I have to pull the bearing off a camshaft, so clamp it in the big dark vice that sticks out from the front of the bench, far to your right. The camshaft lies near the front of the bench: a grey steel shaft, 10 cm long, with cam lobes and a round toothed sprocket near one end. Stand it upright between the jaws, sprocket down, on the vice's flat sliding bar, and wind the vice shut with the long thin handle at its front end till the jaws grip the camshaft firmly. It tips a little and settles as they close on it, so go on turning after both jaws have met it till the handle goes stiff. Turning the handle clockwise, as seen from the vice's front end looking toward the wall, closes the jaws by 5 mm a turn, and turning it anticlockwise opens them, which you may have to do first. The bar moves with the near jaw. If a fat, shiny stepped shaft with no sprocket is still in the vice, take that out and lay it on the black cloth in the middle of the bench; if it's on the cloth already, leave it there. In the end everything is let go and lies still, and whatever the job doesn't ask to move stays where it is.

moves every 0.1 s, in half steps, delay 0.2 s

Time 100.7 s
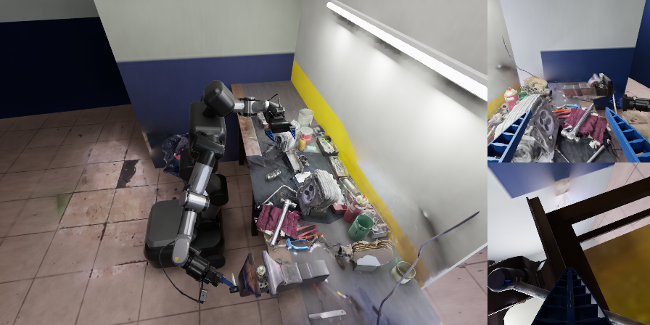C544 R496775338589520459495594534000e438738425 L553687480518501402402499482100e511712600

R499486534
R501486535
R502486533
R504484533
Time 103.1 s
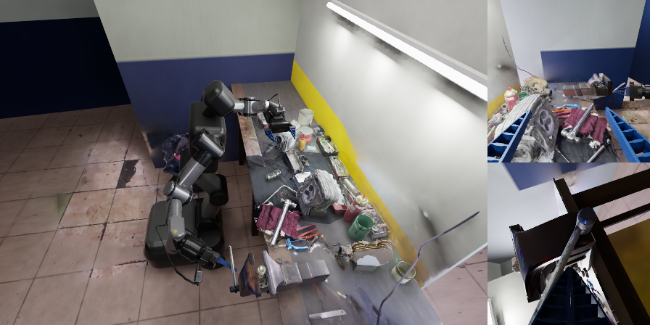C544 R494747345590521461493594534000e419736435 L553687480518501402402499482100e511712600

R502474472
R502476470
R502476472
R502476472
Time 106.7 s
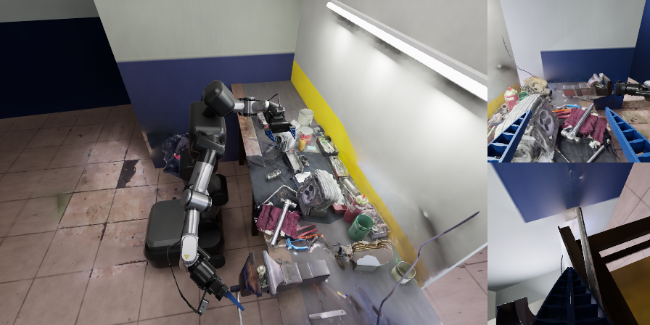C544 R501759313577524441495595532000e445728417 L553687480518501402402499482100e511712600

R494550517e507514505
R496550518
R497548520
R498542526505496497500
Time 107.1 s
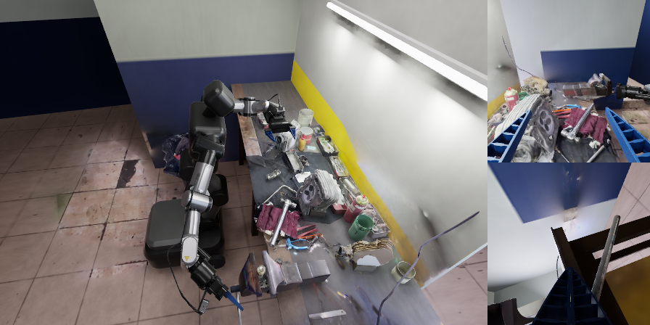C544 R500765315577525441494595532000e446730418 L553687480518501402402499482100e511712600

R498538532505494497500e499510506
R498532532505494497500
R499532534502492498500
R499534536504490499500
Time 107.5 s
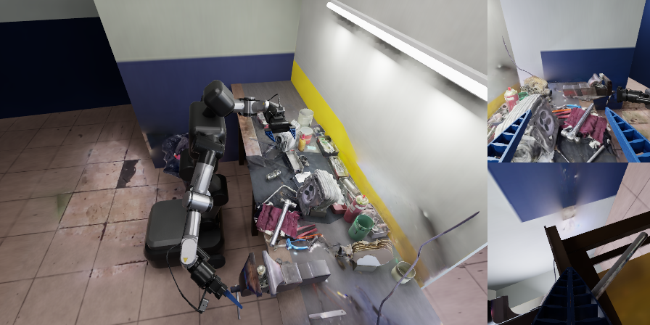C544 R499770318578523443496594533000e446732419 L553687480518501402402499482100e511712600

R497532536504492499500
R500526532505492497500
R502524531503492496500e504504503
R504516531503492496500
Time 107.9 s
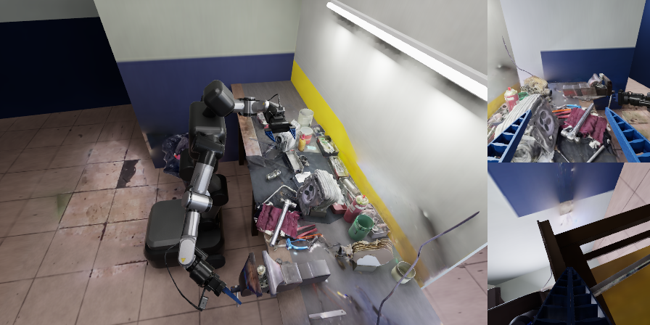C544 R498774323581523446495594533000e445734421 L553687480518501402402499482100e511712600

R504500531501490496500
R501502538503488496500
R499504538503488494500
R498506540503488496500
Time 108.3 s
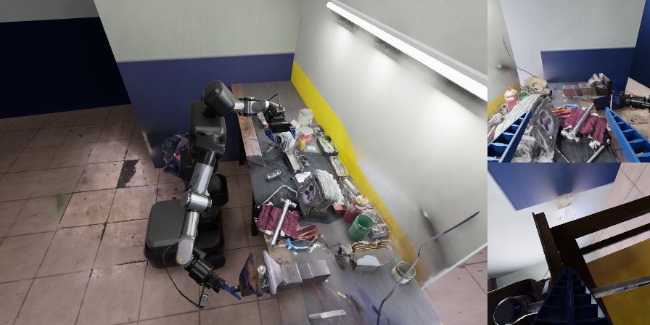C544 R497775329585522452495594534000e443735422 L553687480518501402402499482100e511712600

R497506536503490496500e484514514
R497504538501490496500
R497508536503490496500
R502520529502494498500
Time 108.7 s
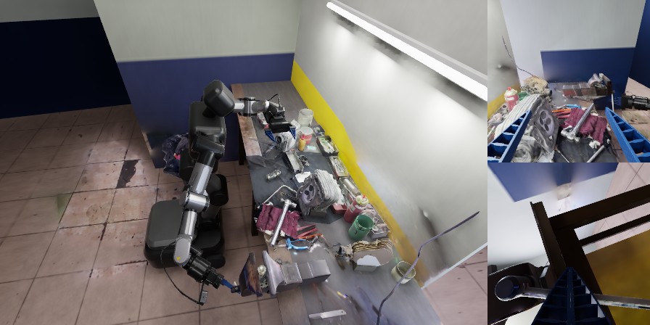C544 R496775335588520457495594533000e441737424 L553687480518501402402499482100e511712600

R505528519
R508536517
R508534515502500500500
R507526507e503516510
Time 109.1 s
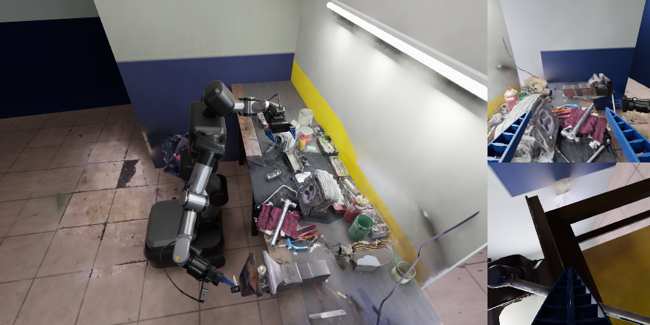C544 R496779338589520459494594533000e440738425 L553687480518501402402499482100e511712600

R504534515502502500500
R505532511e507514507
R502536512502504500500
R503526506
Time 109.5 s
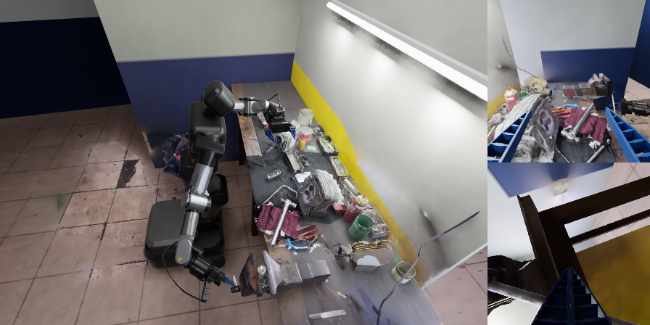C544 R498784340589520458494594533000e442739425 L553687480518501402402499482100e511712600

R498508516e480524526
R492500525502498498500e460534543
R491496535e460528541
R495492534
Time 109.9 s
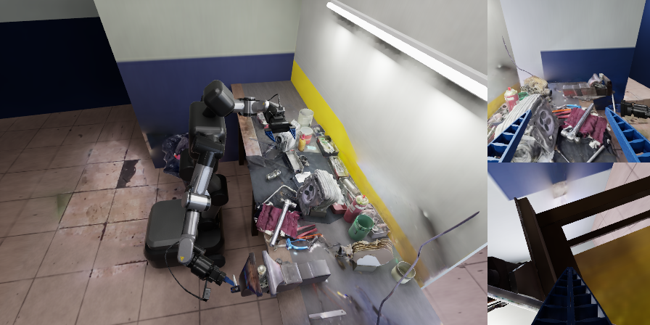C544 R498785341588520457495594534000e440744429 L553687480518501402402499482100e511712600

R495490536500496500500
R497490536
R497490534502494498500
R499490536502494498500
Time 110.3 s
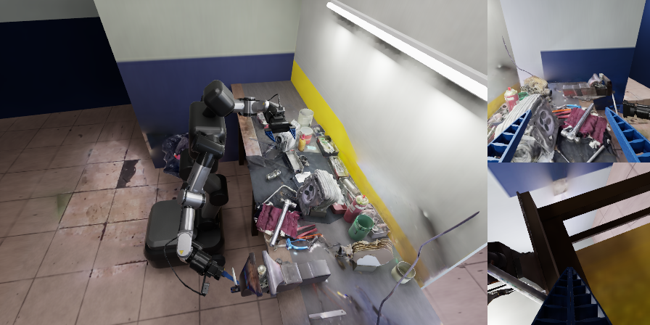C544 R496783346588520458495594534000e433747436 L553687480518501402402499482100e511712600

R500494528
R502490527
R503484525
R502478527
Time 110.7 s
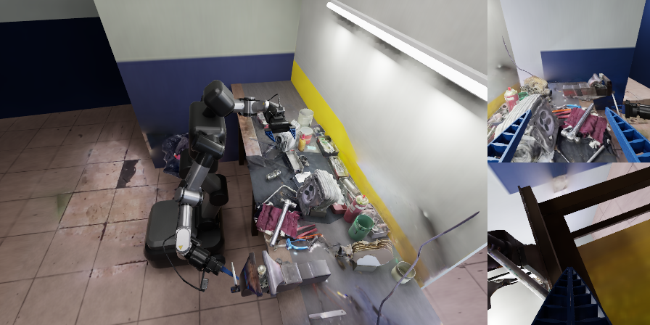C544 R495780350589520459495594534000e428749441 L553687480518501402402499482100e511712600

R504478527
R504476527
R504476527
R504474527
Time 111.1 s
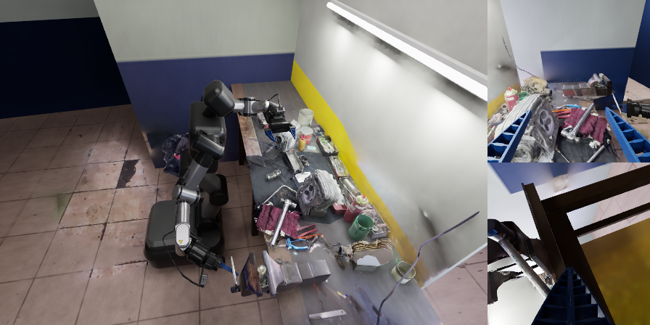C544 R494775353589520459495594534000e424749444 L553687480518501402402499482100e511712600

R506474527
R507480523
R509478519
R510474517
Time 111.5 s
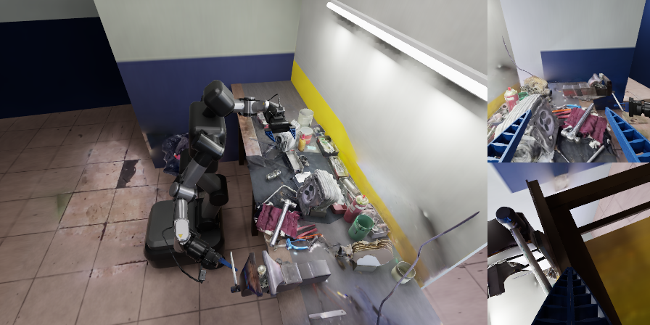C544 R493771356589520459494594534000e420748447 L553687480518501402402499482100e511712600

R510468517
R510466516
R508466515
R508464515
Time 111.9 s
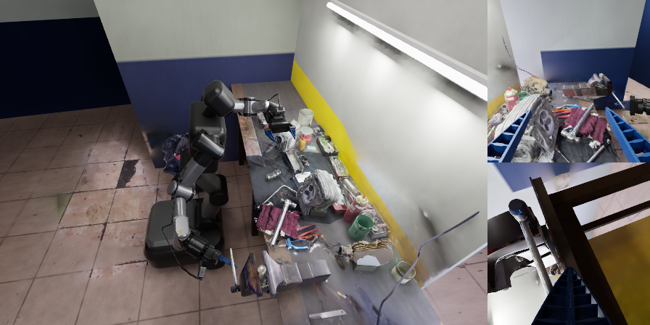C544 R493767357589521459494594535000e418747448 L553687480518501402402499482100e511712600

R508464515
R508462513
R509470511
R509480509
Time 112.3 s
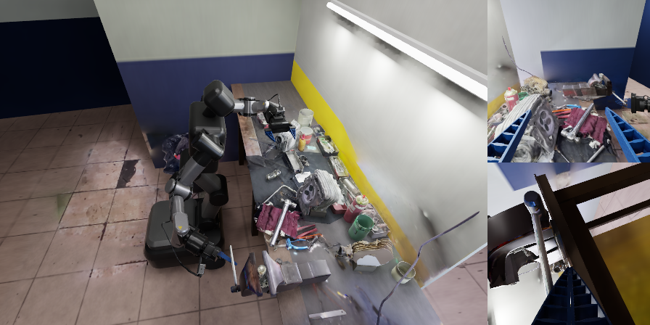C544 R493761358589521459494593535000e415745449 L553687480518501402402499482100e511712600

R509486507
R509488507
R509490507
R509490507
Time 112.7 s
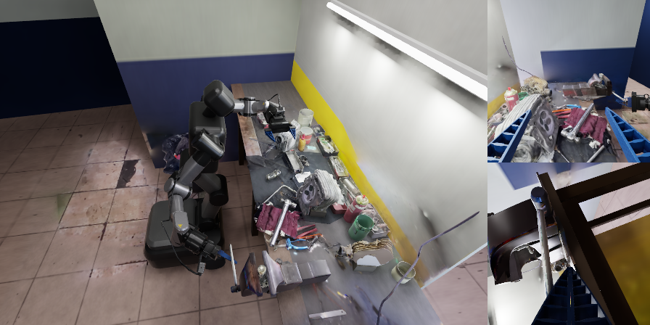C544 R493759358589521459494594535000e414744449 L553687480518501402402499482100e511712600

R509490507
R509490507
R509490507
R509490507
R507490507
R509490507
R509490507
R509490507
R509478505
R510466501
R510458499
R511454495
R511452493
R511450493
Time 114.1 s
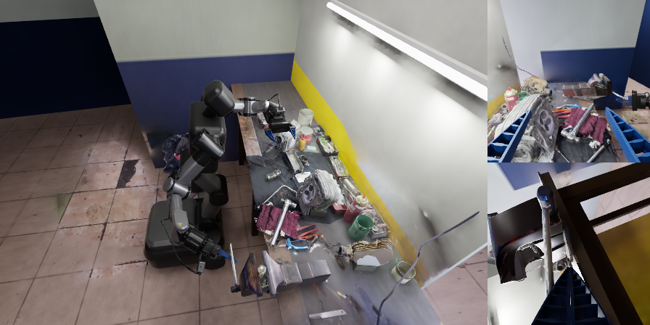C544 R493756358589522460494593536000e413742448 L553687480518501402402499482100e511712600

R511450493
R511450493
R513456496
R513458492
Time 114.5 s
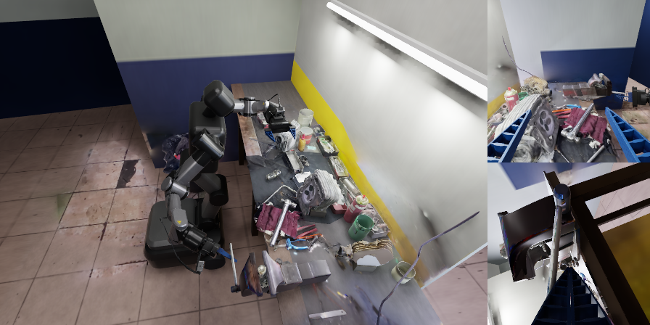C544 R493750356589522460493593536000e412739446 L553687480518501402402499482100e511712600

R514458486
R512456484
R511456481
R511456481
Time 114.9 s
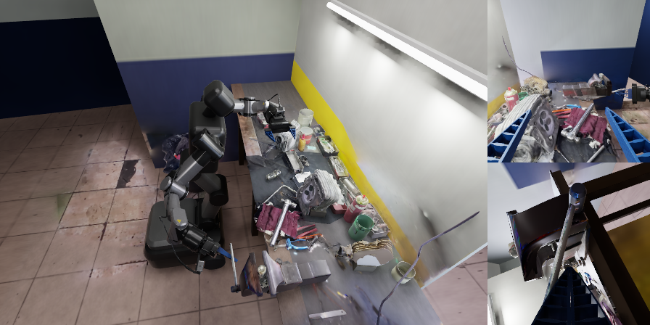C544 R494746354589522460493593536000e412737443 L553687480518501402402499482100e511712600

R511454479
R511454477
R511452477497500495500
R508458483497500495500
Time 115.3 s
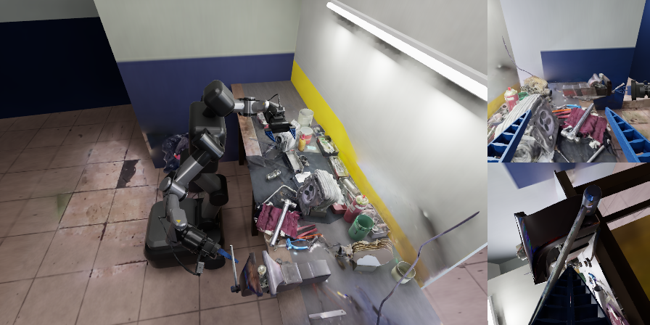C544 R495742352589522461493593536000e413734440 L553687480518501402402499482100e511712600

R509460479497500495500
R508462471497502495500
R509462467497502495500
R509464467497502495500
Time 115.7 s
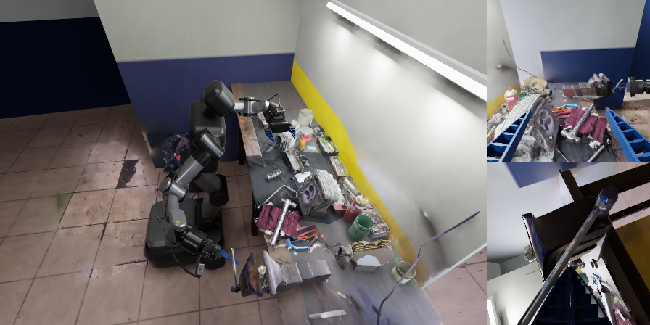C544 R496738349590522462492593536000e414731436 L553687480518501402402499482100e511712600

R509464467497502495500
R509464467497502495500
R509464467497502495500
R507464465497502495500
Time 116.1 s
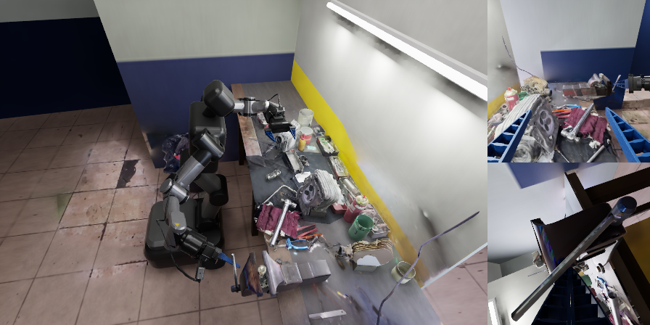C544 R497735344590522462492593536000e417729432 L553687480518501402402499482100e511712600

R504470470497504495500
R500500500500500500500
R500500500
R493508507
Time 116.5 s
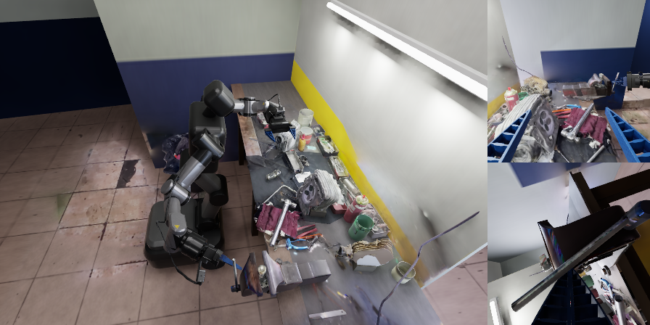C544 R499732341590522462492593535000e419727429 L553687480518501402402499482100e511712600

R491508505
R494508503e495506507
R492510499
R492508499
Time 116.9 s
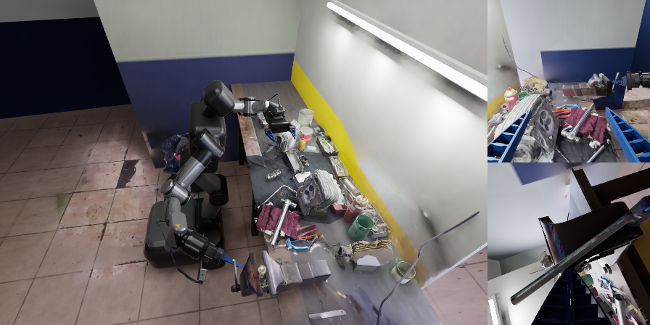C544 R500732342590522463491594534000e419726429 L553687480518501402402499482100e511712600

R492508499
R492508499
R494504499
R496502499
